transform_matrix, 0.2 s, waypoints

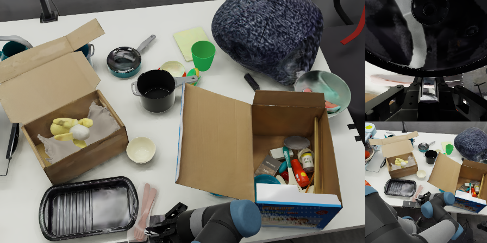R 336 86 29, 21 64 -74, -95 31 0, 17. Camera 3 67 1052, 54 -7 -84, -12 -99 0
matrix: -0.229 -0.950 0.210 0.336 -0.702 0.311 0.641 0.086 -0.674 -0.001 -0.738 0.029; gripper: 0.017

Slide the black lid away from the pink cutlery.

matrix: -0.230 -0.951 0.207 0.337 -0.702 0.309 0.641 0.086 -0.674 0.002 -0.739 0.023; gripper: 0.003
